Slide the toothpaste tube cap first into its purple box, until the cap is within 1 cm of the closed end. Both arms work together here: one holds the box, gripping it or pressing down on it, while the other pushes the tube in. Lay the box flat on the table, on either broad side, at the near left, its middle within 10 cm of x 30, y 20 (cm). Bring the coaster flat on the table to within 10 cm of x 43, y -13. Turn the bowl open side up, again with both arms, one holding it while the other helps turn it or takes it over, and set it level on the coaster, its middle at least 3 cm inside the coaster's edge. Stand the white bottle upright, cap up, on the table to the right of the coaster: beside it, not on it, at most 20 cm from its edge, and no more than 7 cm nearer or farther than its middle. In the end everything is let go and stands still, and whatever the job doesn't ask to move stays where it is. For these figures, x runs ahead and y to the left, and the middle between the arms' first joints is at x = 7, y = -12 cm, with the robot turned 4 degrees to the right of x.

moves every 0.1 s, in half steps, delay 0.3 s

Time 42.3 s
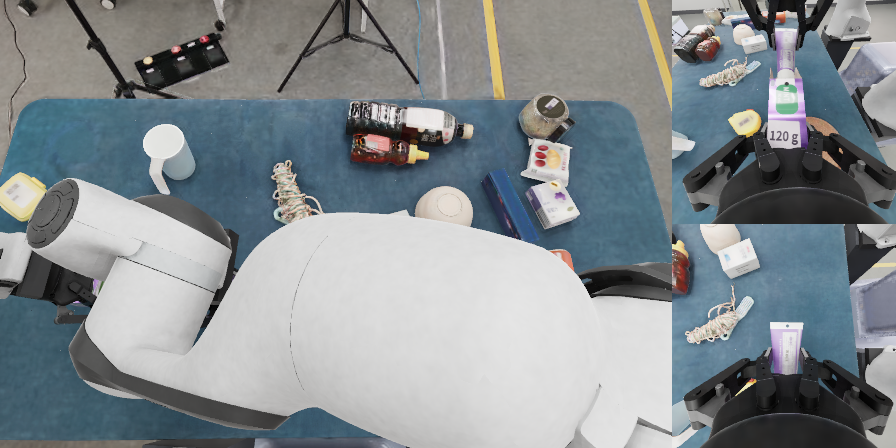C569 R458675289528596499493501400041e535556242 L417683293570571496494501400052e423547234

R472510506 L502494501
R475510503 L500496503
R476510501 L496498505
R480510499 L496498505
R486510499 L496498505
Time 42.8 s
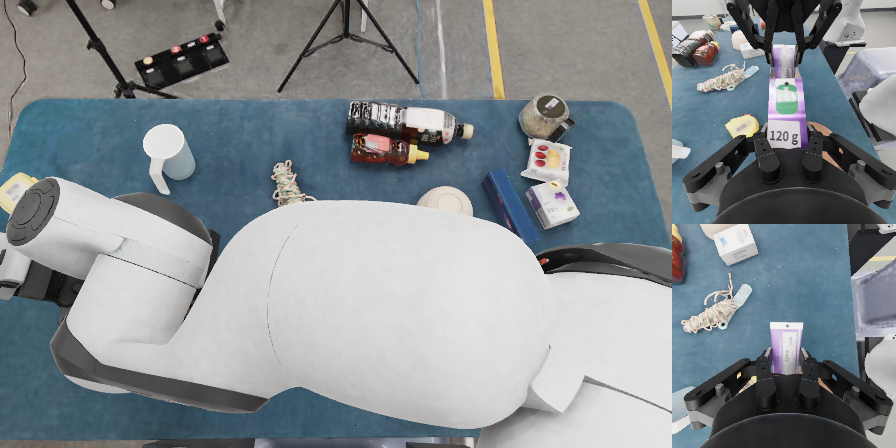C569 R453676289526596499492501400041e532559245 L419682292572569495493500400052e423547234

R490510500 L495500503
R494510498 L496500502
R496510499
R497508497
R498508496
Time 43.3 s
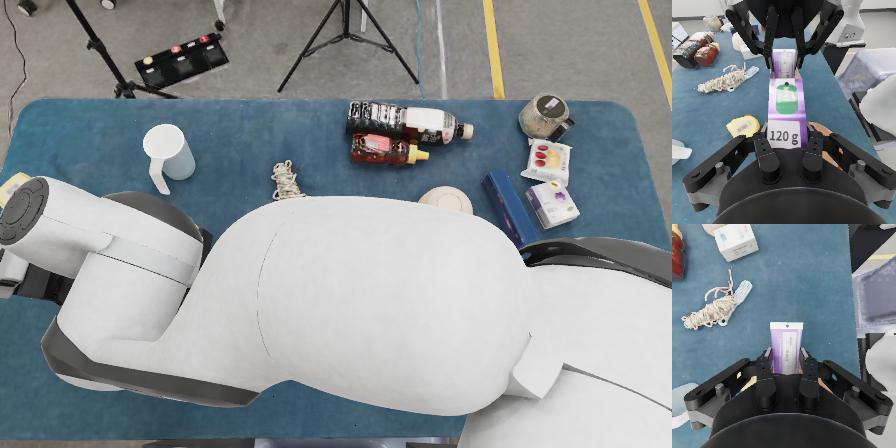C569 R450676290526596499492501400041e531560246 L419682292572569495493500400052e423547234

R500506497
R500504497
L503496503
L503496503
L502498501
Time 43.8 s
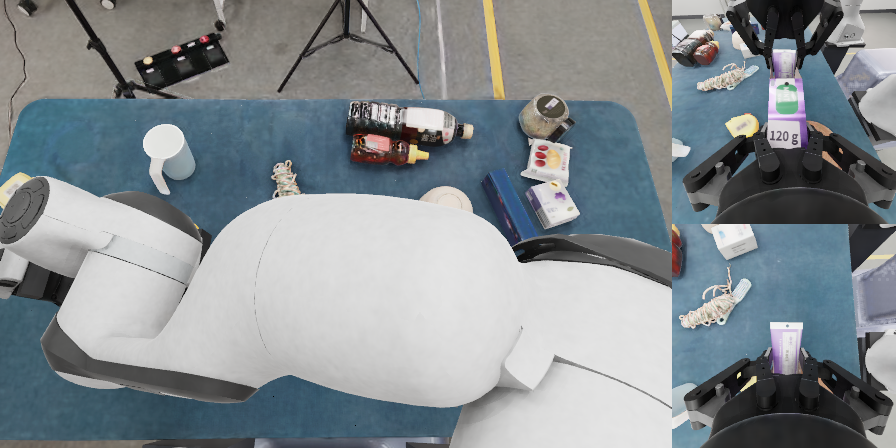C569 R450677290526596498492500400041e531560247 L418682292572569494493499400052e423548235

L502498501
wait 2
R500500500500498500537
R500500500500498500537
R500500500500498500537
R502498501500500500529
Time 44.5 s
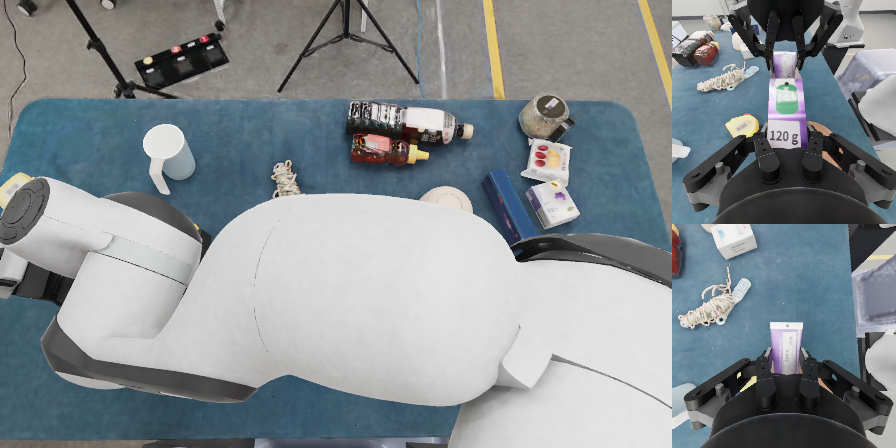C569 R450677289526596498492500400041e530561247 L418682292572569494493499400052e423548235

R502494504500500500521 L498504499
R502492507500500500512 L500506497
R501492506 L500506497
R502492504 L500506497
R502492501 L500506497
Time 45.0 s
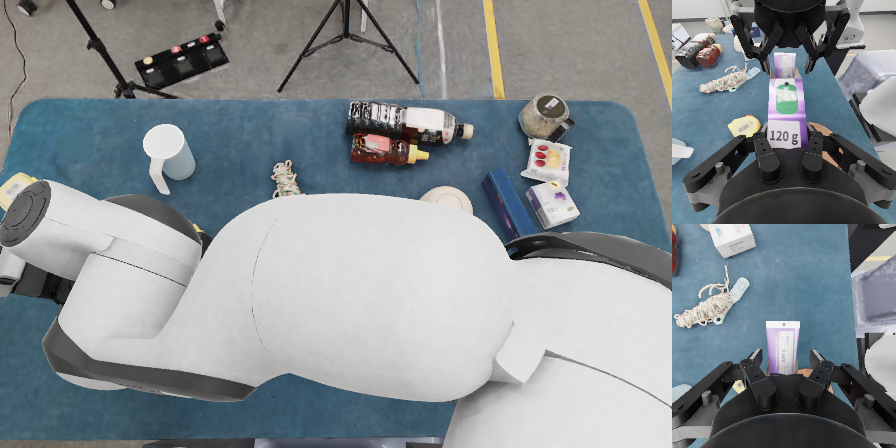C569 R450678289527596497493499400078e530561247 L419681293573568495493500400052e423548235

R502494501 L500506497
R503496500 L500506497
L500506497
L498504499
L497504500
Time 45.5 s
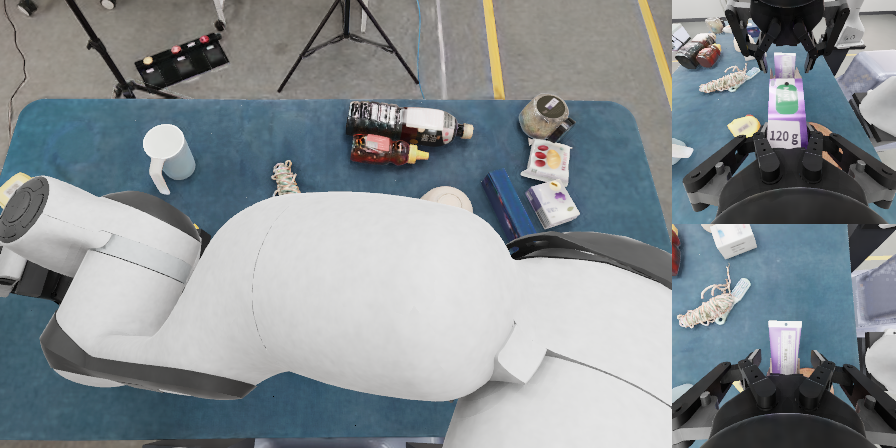C569 R450677290527596497492499400078e530561247 L419681293573568495493500400052e423548235

R506490499498488512500
R510482500496478525500
R515476497497470536500
R525474492497466542500
R533476488502464542500
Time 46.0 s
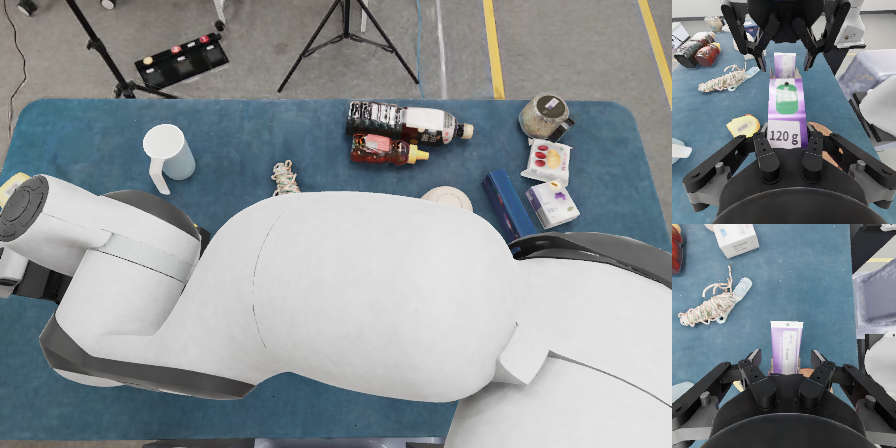C569 R449676290524597498498498400078e532559246 L419682293572569495493500400052e423548235

R538478484505464542500
R539484483507464542464
R541486484510466542464
R540484486514466537467
R539482490516466534476
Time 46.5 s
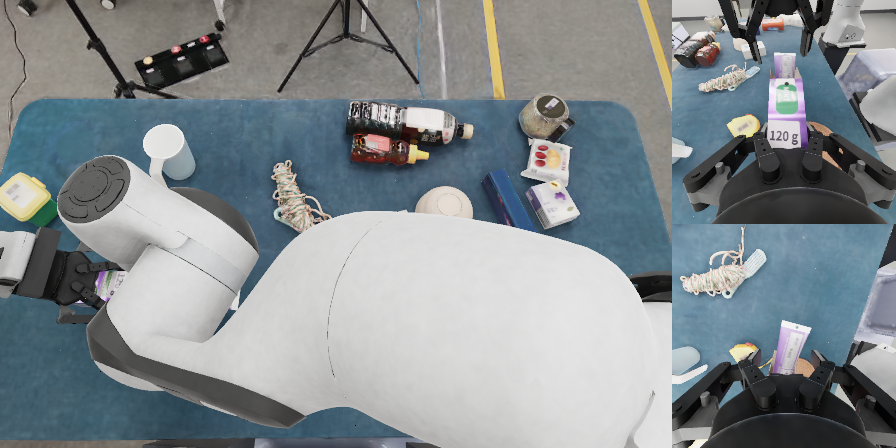C569 R451671291498600498522498402075e540552237 L419682293572569495493500400052e423548235

R536478493519466531486 L501500498500500497490
R535478495520468529495 L501498498499500494490
R535478498521468528500 L501498498499500492490
R534478499523468529500 L503496500499500489490
R534480502524468527500 L502494501498500486490
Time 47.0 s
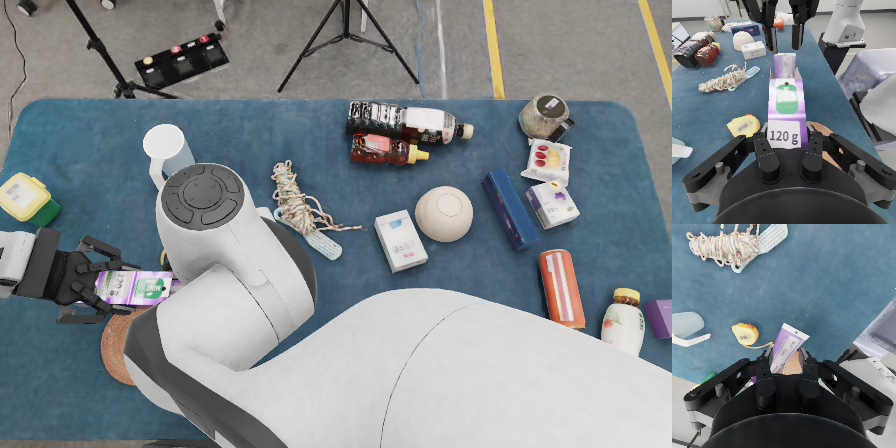C569 R454668289474597499544511411042e544547223 L418682292572569495493500400052e423548235

R533480504524470527500 L502492504498500486490
R529482503526472526500 L499492507498500486490
R527484501527472527500 L498492509498500486490
R526488500528474525500 L498492509497500485490
R526490500528474525500 L498492509497500485490
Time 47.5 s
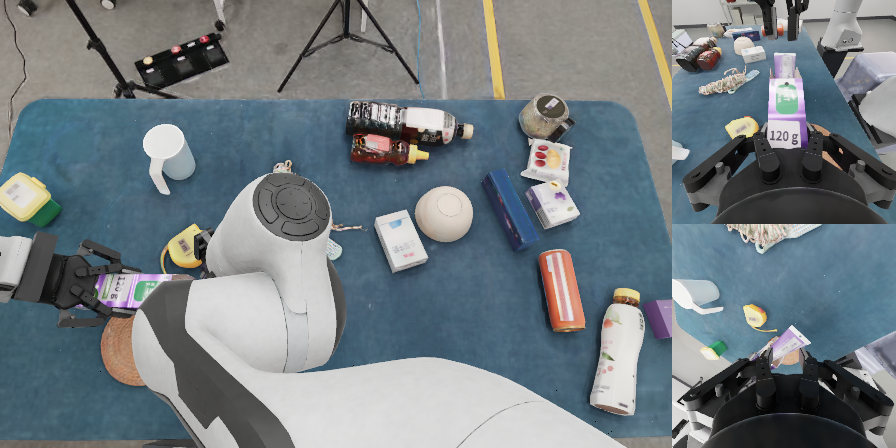C569 R457663289456590501559530425042e545546213 L419682291576565495493501400052e423548237

R526492500528474525500 L498492509497500485490
R524492499530476527500 L497492507498500486490
R524494496528476525500 L498492506498500486490
R523494493528476525500 L498490506498500486490
R523494493528476525488 L499490507498500486490
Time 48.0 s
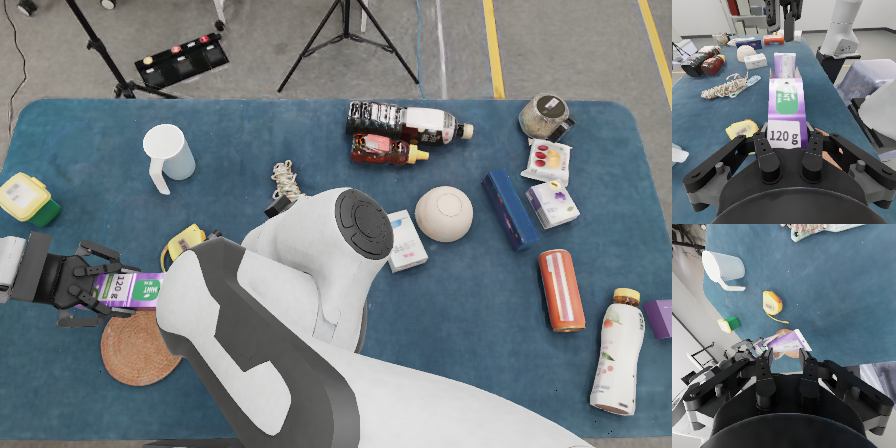C569 R458660290439579505564553445042e547545209 L419681291580560495493500400052e422550241

R523496493528476525488 L498490509498500486490
R523504493530478529491 L498492509497500487490
R526512493531478532500 L498492509497500487490
R528520494532480534500 L499492507498500490490
R529528495532482534500 L499492507498500490490
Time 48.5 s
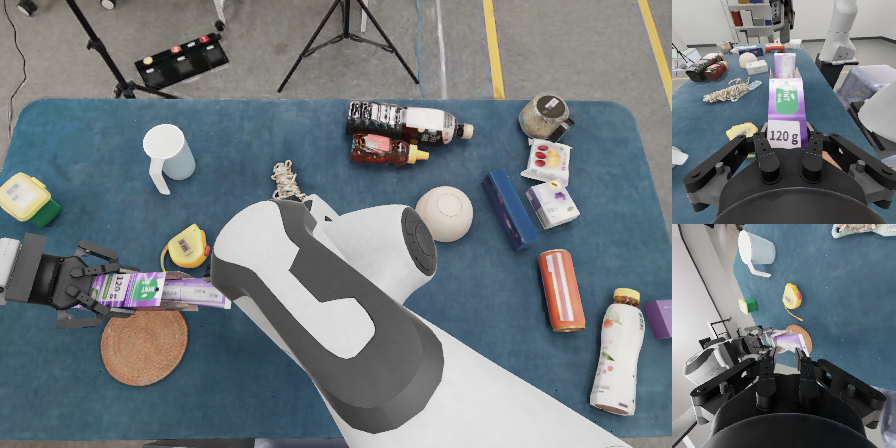C569 R459657290424565505561573469030e549545208 L419681291583555495494501400052e421551244

R523534500527488530500 L499492507498502493490
R516538503523490526500 L499492507499502494490
R502540504513496516500 L499494507
R489538504505500509500 L499498504
R489532504
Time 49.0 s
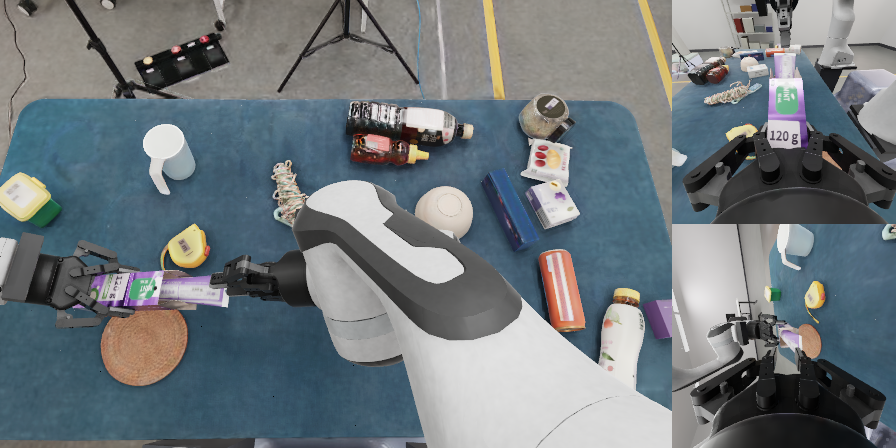C569 R461658288411546505546589494030e550545212 L419680292585552495494500400052e420552247

R493524505
R496520505 L504498498
R497518503496506499500 L506496499
R500518503497506497500 L503496500
R502520501495506496500
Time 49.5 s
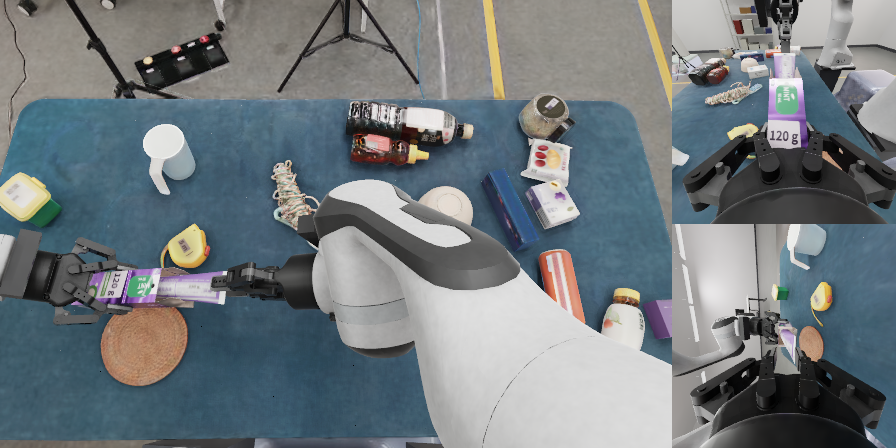C569 R460661289409541505541591499030e549545217 L418680292585552494493500400052e420553248

R502520501495504496470
R503516503498504496470
R503510503500502497474
R502504504500502497483
R502498504501500498492
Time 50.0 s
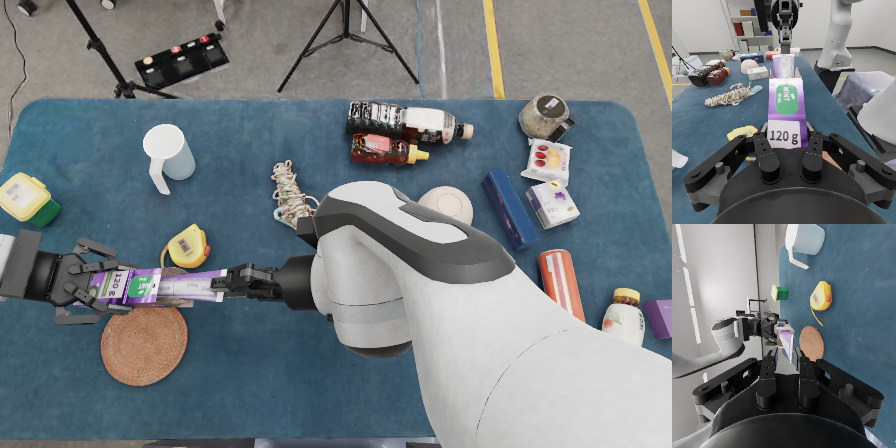C569 R459662288409541506541591496017e549546219 L419680292586551494493500400052e420553248

R500496503
hold
hold
hold
hold
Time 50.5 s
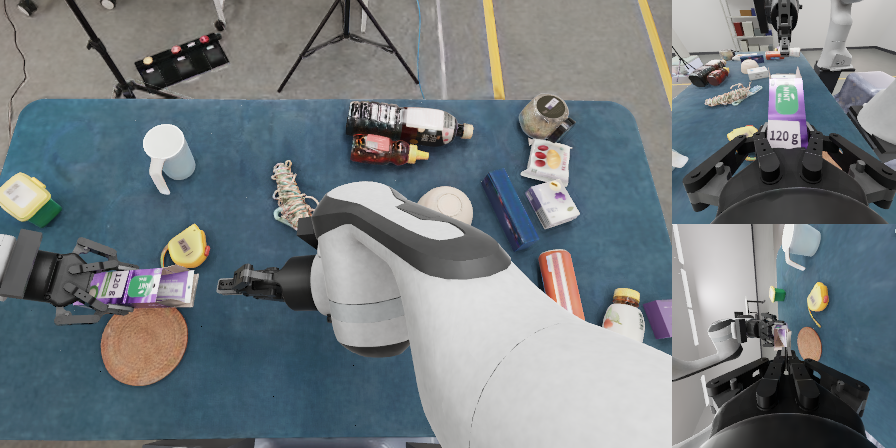C569 R459663289410542506542591496001e548546219 L419680292586551494493500400052e420553248

hold
hold
R479492501499500494499 L501502498498498499490
R455486502499500489499
R432484504497500485499 L501500498498498493490
R418484503495500483499 L501498498497498487490
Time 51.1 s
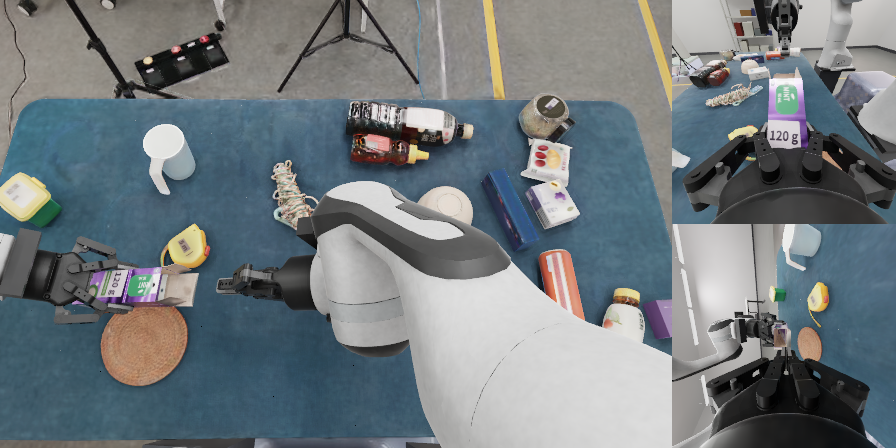C569 R459663289410543507543590496001e548546219 L419680293586551494493500400052e420553248

R413492502494500482499 L500496500497498482490
R417506505492500481499 L500496500498500478490
R423518507492500481499 L496498502498502478490
R426528509492500481499 L495502506498502478490
R430534510492500481499 L494502508498502478490
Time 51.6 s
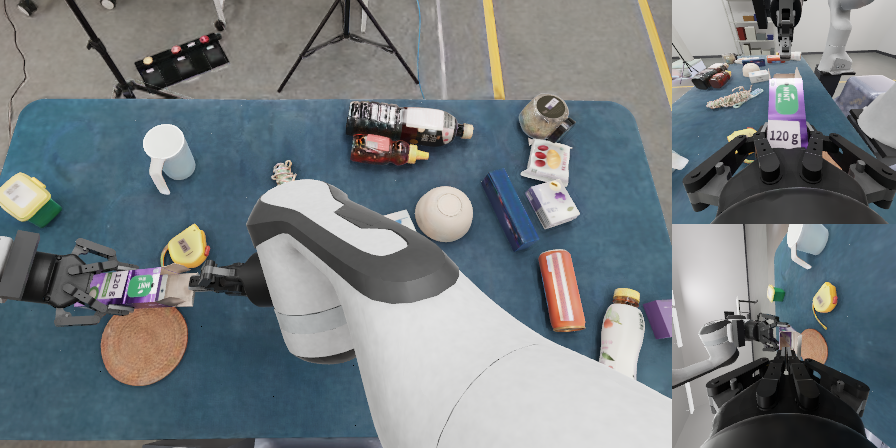C569 R447660289415552507552586497001e546546220 L420678292588546495495500400052e419554249

R432536512492500478499 L495502509497502475490
R436536513492500478499 L495502509497502475490
R439536512494500479499 L494504508497502475490
R454528509493500487499 L494504508498502478490
R471522507493500492499 L495504506498502478490
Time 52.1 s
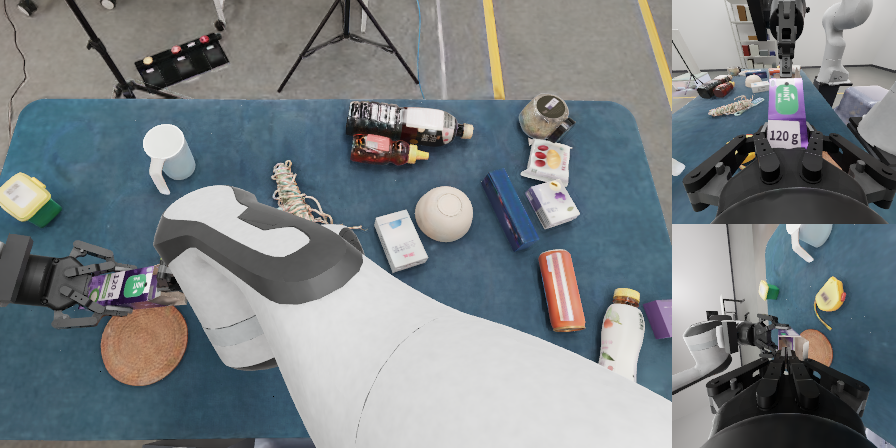C569 R436663290422562507562578496001e541549227 L420677291593536495495500400052e417557254

R481516505494500498499 L501502506497504482490
R489510504 L502504507498504486490
R496506502496502499514 L501504506499504492490
R500502503496500499509 L501502506499502492490
R516484500496500499506 L501502506501502493490
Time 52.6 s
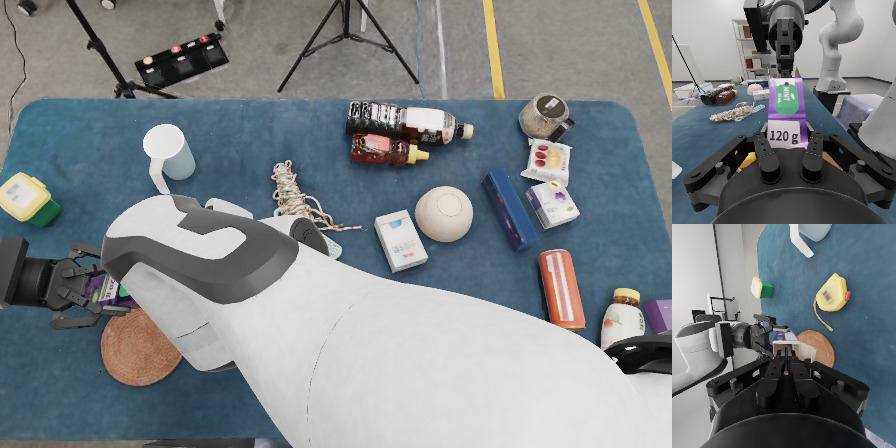C569 R431665291426566506566575496001e538551232 L419677292596527495495500400052e414561259

R532470498 L502500504501502493490
R552448496 L503500503499502494490
R572432491
R567436490 L497506497
R564436485498500490500 L496502499
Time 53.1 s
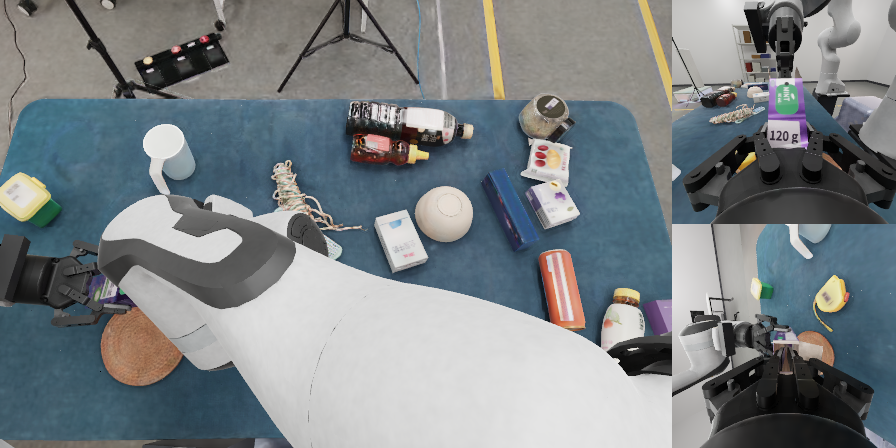C569 R432664292426567506567574495010e539550230 L420676293597524494494500400052e413563261

R559440478496498479500 L496500499
R547442476494498467500 L496498499
R539442477493500458500
R535462479492500468500
R531470481492502465500
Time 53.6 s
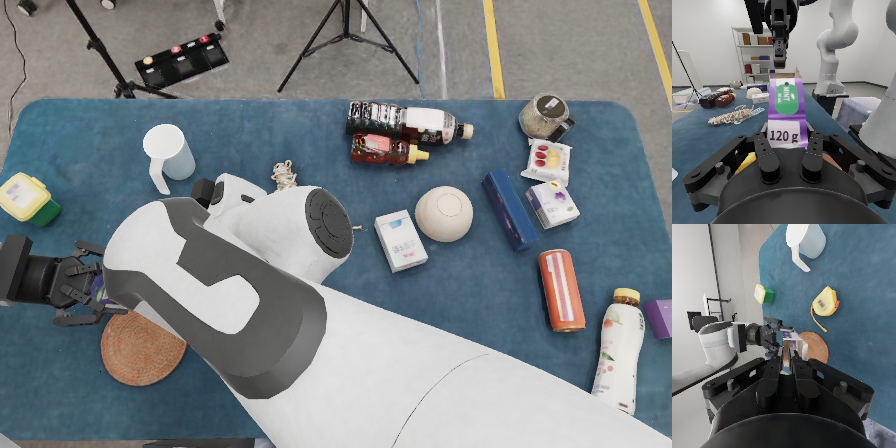C569 R439652293431572506572569496010e544546218 L419677292597523494494500400052e413564262

R528480484491502467500
R526482490490502464500
R521486494492502475500
R519488495492502478500
R519490495492502478500
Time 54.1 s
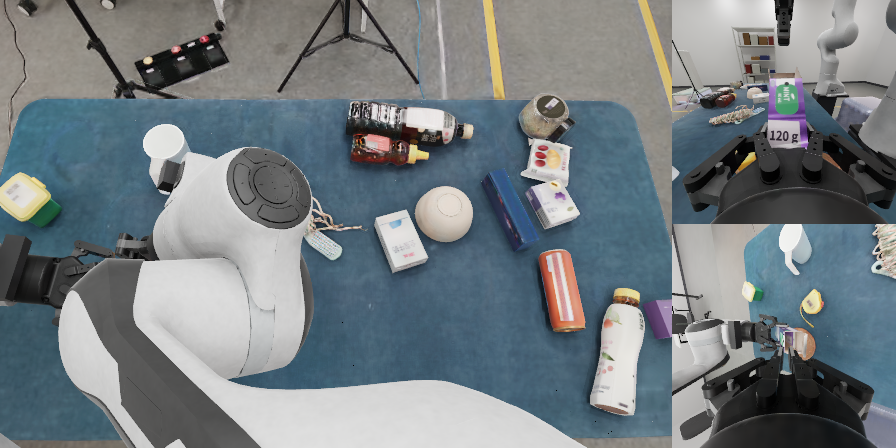C569 R441644291447585505585553495010e546545211 L419677292597523494494500400052e413564262

R521490494492502475500
R519486495493502474500
R517486495493502474500
R518490497494502479500
R518498497493502484500
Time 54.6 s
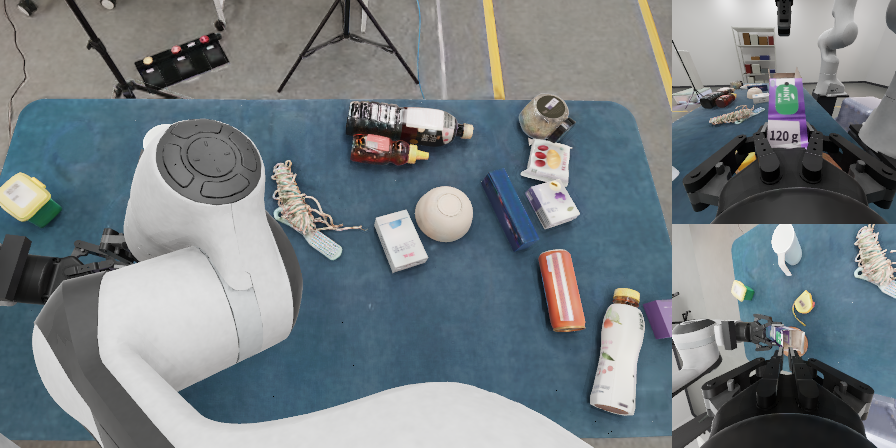C569 R441640291457590504590543494010e546545210 L419677292597523494494500400052e413564262

R520506498493502489500
R520510498492502491500
R520512498493500492500
R518510497493500492500
R514508498495500493500
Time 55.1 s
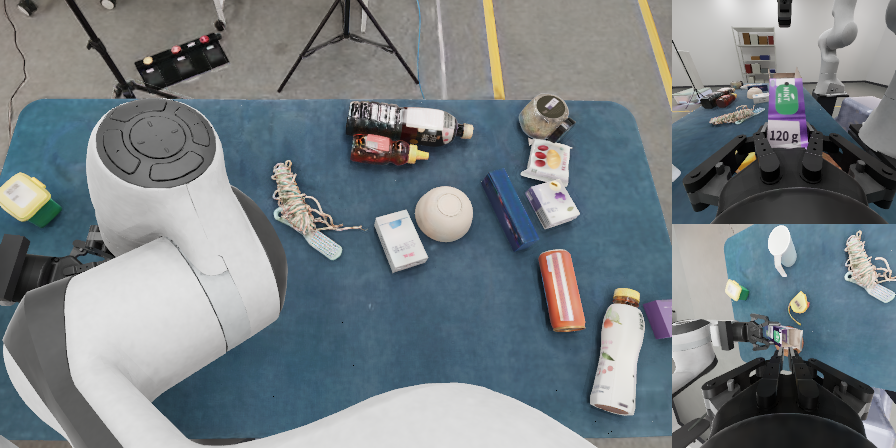C569 R441638291463593504592538494010e546545210 L419677292597524494494500400052e413564262

R506504499
hold
hold
hold
hold
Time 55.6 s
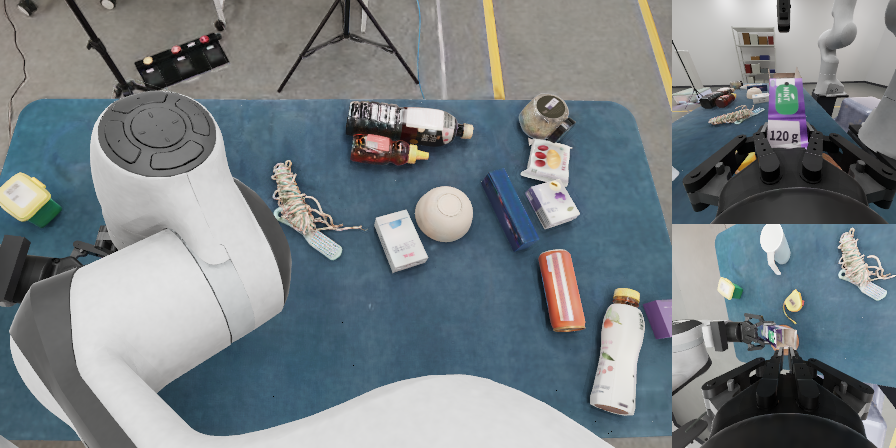C569 R443639291466594502594534493010e546545211 L419677292597524494494500400052e413563262

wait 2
L473494491500502503490
L445488482501502506490
L423482474501502508490
L409476470502502510490
L403472468505502509490
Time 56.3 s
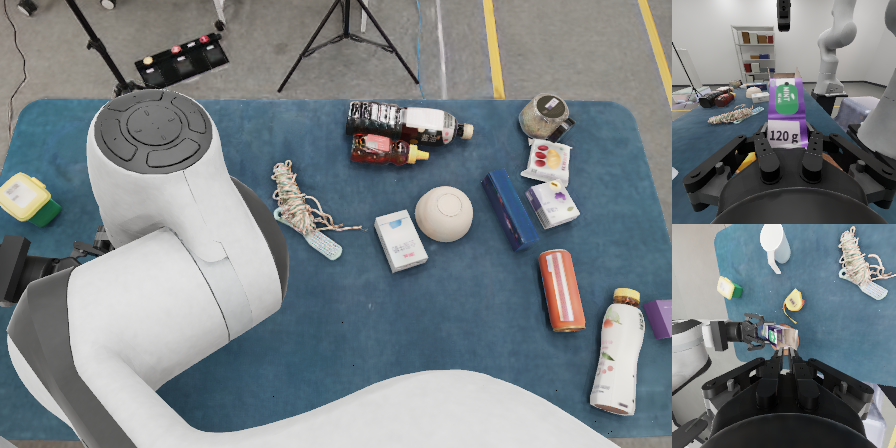C569 R443639290466594501594534493010e546545211 L418677291597525493493499400052e412563261

L408472467504502508490
R480518509501502496520 L416472464503504505490
R457534519499504492520 L422472460505504504490
R432548527498506490517 L424474457505506504490
R433544526497506495508 L444478468506506499490
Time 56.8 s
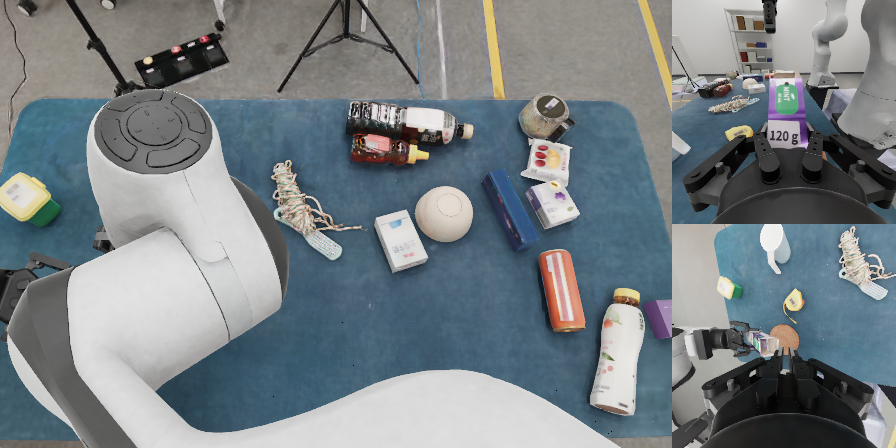C569 R443639291467594502594533493013e545546213 L401674284593535492492498400052e410561257

R424548531495506496500 L444478465506506499490
R418552532494506495500 L441476458507506501490
R409556530495506493500 L435476450506506502490
R422546520494506495500 L447476460506504499490
R423554513492506494500 L444474455507504501490
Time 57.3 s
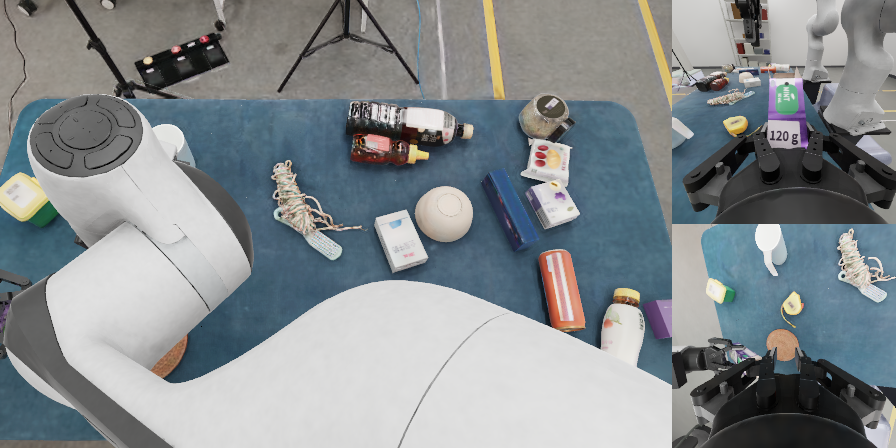C569 R435647295475597503596525490030e542549227 L390671277591540490491497400052e407560254

R426560509493506489500 L442474451507506501490
R423562507494506488500 L437472444506508502490
R417572498496506486500 L433470436506508502490
R416578489496506486500 L434468432507506503490
R420578484496506486500 L438468430507506503490
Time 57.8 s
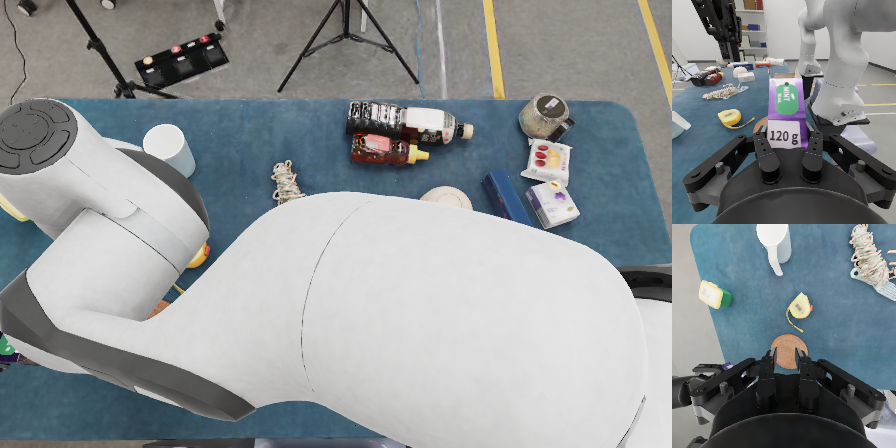C569 R423656298481598502597519485030e534557242 L380669268589545489489497401052e405559251

R425580478494506485500 L442468428507506503490
R430580472497506485500 L446470426506506502490
R431580468497506485500 L446470426507506503490
R448558476499504489500 L462478449507506501490
R449558471498504490500 L477484471506506499490
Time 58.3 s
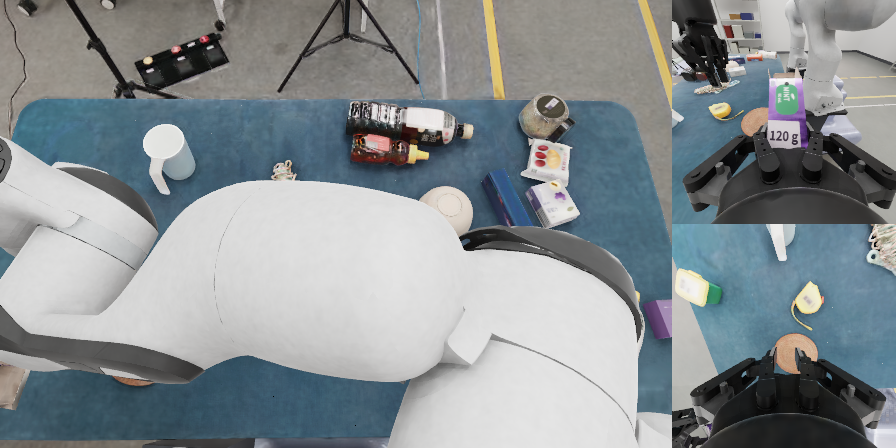C569 R412670295490600501598510480030e523568250 L369665255585551488487497401052e403558246

R450560470499506489500 L489490488505506497490
R449564464497506487500 L494494498504506495490
R452558467499504489500 L496496499504506495490
R454556468499502492500 L496496499504506495490
R457548473499502492500 L496496499502504494490
